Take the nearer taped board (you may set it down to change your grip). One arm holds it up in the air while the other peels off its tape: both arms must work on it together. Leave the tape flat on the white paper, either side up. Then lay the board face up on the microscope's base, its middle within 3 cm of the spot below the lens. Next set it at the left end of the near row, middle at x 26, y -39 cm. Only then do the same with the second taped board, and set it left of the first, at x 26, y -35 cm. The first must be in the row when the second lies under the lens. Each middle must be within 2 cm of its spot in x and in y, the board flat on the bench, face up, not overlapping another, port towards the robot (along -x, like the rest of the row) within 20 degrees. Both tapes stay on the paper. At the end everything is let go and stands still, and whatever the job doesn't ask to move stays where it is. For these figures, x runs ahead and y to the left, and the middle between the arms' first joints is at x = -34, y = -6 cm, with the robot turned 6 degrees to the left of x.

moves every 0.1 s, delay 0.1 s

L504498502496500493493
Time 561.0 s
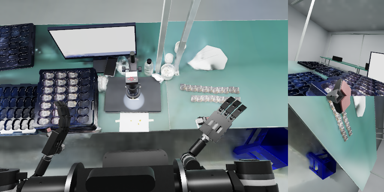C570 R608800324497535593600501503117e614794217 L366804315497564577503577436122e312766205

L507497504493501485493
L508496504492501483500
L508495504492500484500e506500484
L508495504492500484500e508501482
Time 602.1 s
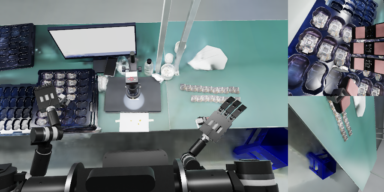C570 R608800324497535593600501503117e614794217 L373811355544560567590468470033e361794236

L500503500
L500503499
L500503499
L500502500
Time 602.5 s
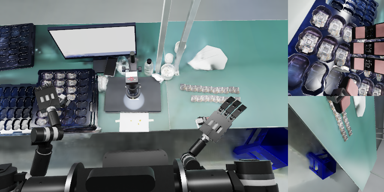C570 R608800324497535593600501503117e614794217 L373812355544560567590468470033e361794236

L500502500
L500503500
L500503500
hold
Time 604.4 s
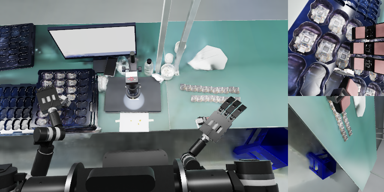C570 R608800324497535593600501503117e614794217 L372819355543560567590468471033e361794234

L500503500
L500503500
L500503500
L500502500
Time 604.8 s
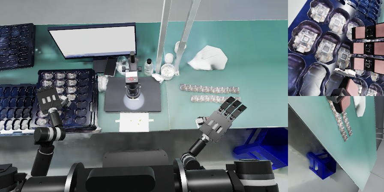C570 R608800324497535593600501503117e614794217 L372820355543560567590468471033e361794234

L500502500
L500502500
L501503499
L501503500
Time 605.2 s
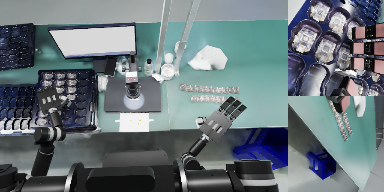C570 R608800324497535593600501503117e614794217 L372821355543560567590468471033e361794233

L500502500
L500502500
L500502500
L500502500
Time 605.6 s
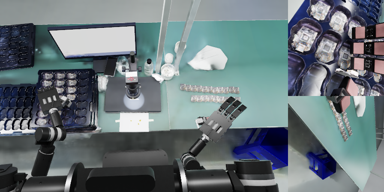C570 R608800324497535593600501503117e614794217 L372822355543560567590468471033e362794233

hold
hold
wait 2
L500501500500500500495
L501502500500500500495
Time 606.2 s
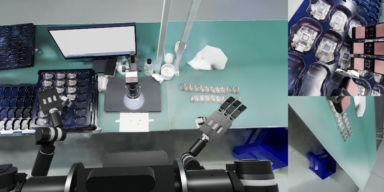C570 R608800324497535593600501503117e614794217 L372822355543560567590468471030e362794233

L501503500
L500502500
L500502500
L500503500
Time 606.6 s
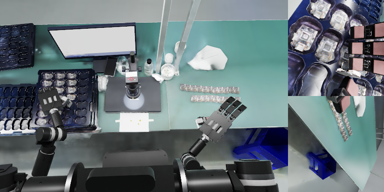C570 R608800324497535593600501503117e614794217 L372823355543560567590468471028e362794233

L500503500
L501502500
L500502500500500500494
L500503500500500500494
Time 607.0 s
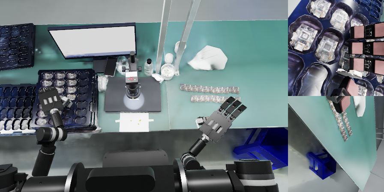C570 R608800324497535593600501503117e614794217 L372824355543560567590468471024e362795233

L500502500
L500502500
L500502500
L500501500500500500494
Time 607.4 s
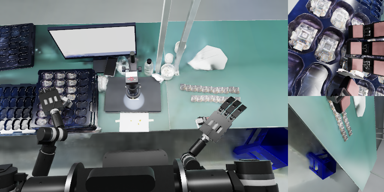C570 R608800324497535593600501503117e614794217 L372825355543560567590468471021e362795232

L500501500500500500494
hold
hold
hold
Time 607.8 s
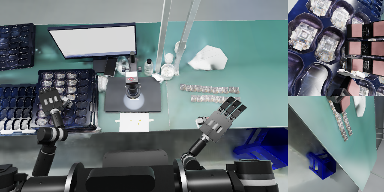C570 R608800324497535593600501503117e614794217 L372825355543560567590468471014e362795232

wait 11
L500497500500500500496
L500493500
L499491500
L499491500
L500491500
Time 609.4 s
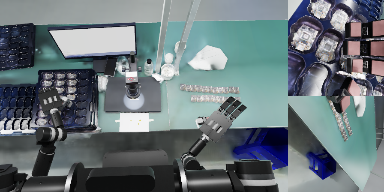C570 R608800324497535593600501503117e614794217 L373823355543560567590468471008e362794233

L500490501
L500492501
L500493501
L500493500500500500493
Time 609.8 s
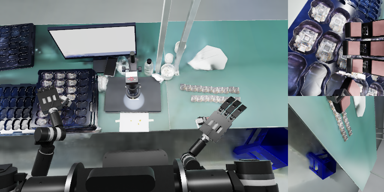C570 R608800324497535593600501503117e614794217 L373820355543560567590468471008e362794234

L500494500500500500493
L499494501
L499493501
L500493501
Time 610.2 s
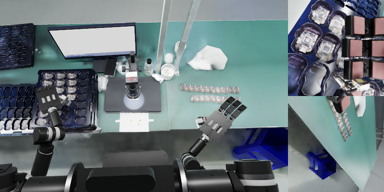C570 R608800324497535593600501503117e614794217 L373817355543561567590468471000e362794235

L500494501
L500496500
hold
hold
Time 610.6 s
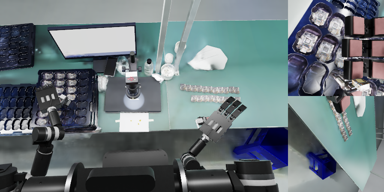C570 R608800324497535593600501503117e614794217 L373815355543561567590468471000e362794235

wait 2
L501495498
L503490496
L504488495
L505487495
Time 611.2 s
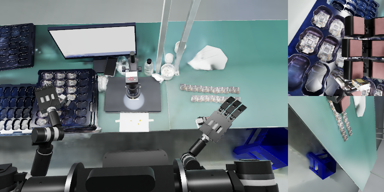C570 R608800324497535593600501503117e614794217 L373812354543561567590469471000e362794235

L505487495
L504488496
L504488496
L503490496
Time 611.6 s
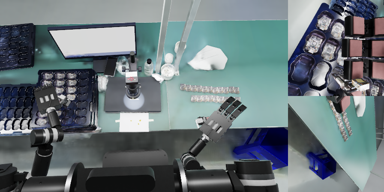C570 R608800324497535593600501503117e614794217 L375807352543561567590469471000e363794236

Re495499495 L507495496502502503500
Re495499495 L512498495503505506500e492500497
L514500494502506507500e490499497
L511500495502505508500
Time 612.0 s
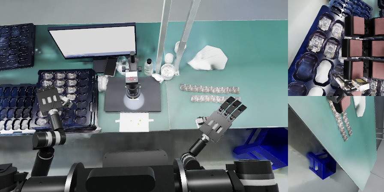C570 R608800324497535593600501503117e613794216 L379805350543561566590475466000e362794235

L511500495502505507500
L512500494502506507500
L512500494503506508500
L512500494502505507500
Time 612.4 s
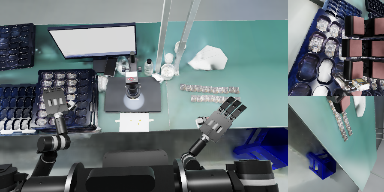C570 R608800324497535593600501503117e613794216 L384805348541564565589486457000e361795232

L512500494502505507500
L512500495502506507500
Re495499495 L512500494502506507500e494499498
Re495499495 L512500494502505507500
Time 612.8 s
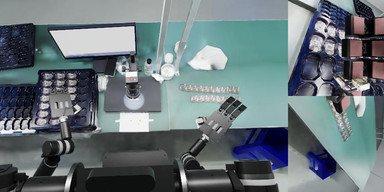C570 R608800324497535593600501503117e613794216 L389805346539567564586498450000e360795229

L512500495502505507500
L513500495503506507500
L512500494503506507500
L511500494502505507500
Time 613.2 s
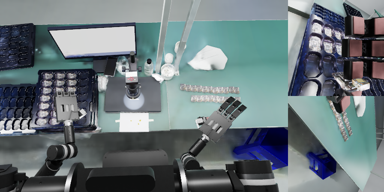C570 R608800324497535593600501503117e612794215 L395804343537569563582509443000e358795228

L512500494502505507500
L513500494502506508500
L512500494502506508500
L511500495502505507500
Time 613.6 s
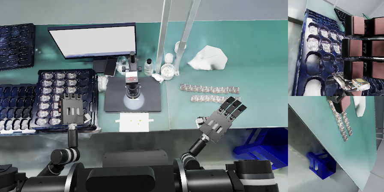C570 R608800324497535593600501503117e612794214 L400804341534571562575520437000e357794226

R495501500498496500500e500498492 L512500495502505507500
R491502500497493500500e504496488 L513500494502506507500
R491502500496492500500 L512500494502506507500
R491501500496492499500 L511500495502505507500
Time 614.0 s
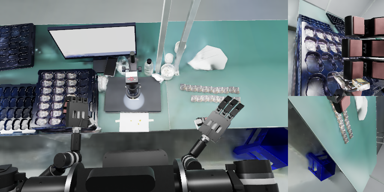C570 R605800324490538592599501510117e613793212 L405804339531573561567529431000e356794225

R491501500497493500495 L511500495503505507500
R490502500496492500495 L512500494503505507500
R491501500496491499500 L512500494502506508500
R492501501497492500500 L512500495502506507500
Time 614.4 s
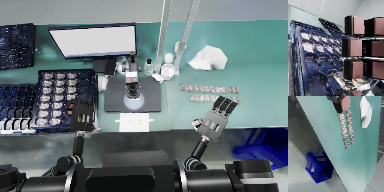C570 R600801324479544587597501523112e618791209 L411804337528574561557539428000e355794225

R491501501497493500500e503496490 L512499495502505506500
R490501500496492499500e502495488 L512499495502505507500
R490502499496492500500 L512500495503506508500e502500492
R492502500497493500500 L511500495502505507500e503500489
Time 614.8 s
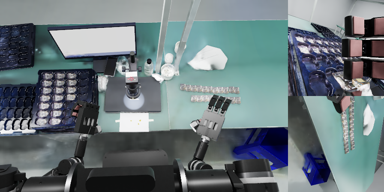C570 R596802324469549582594502534112e621789206 L416803335525575562546547425000e354794225

R492502501497492500495 L511501494501505506500
R491501501496492500495 L513500494502506507500
R491501500496492499500e504496493 L512499494503505508500
R491501501497492500500e503496492 L511500495503505507500e505500488
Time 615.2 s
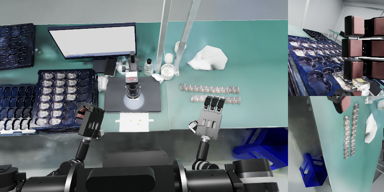C570 R591802325459553574589504546107e626788205 L421803332521576562534554423000e354794222

R492502500497493500500 L511500495502505506500e505500484
R491501501496492500500 L511501494501505507500
R491501501496492500500 L512500494502506507500
R492500501497493500500 L511500495502505506500
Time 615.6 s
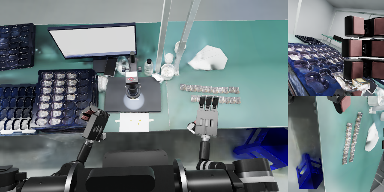C570 R587803325451558565582507556107e629786204 L427803330518576563521559422000e357794217

R491502500497493500495 L512501498501505507500e524499462
R491502500496493500495 L513503500500506508500e561494424
R491502500496492500500e490496490 L508509497498504508500e555490444
R492502500497493501500 L508507498499503506500e535493473
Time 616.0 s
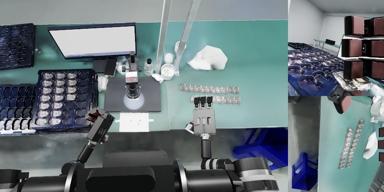C570 R583804325444562555575509566102e625785199 L433803330515577563506562422000e370792201

R491502501496493500500 L511504499500504506500
R490501502496492500500 L513502500501506509500
R490500502497491500500 L513504501500506508500e525495490
R492500501497492500500 L512503500499505507500e520496494
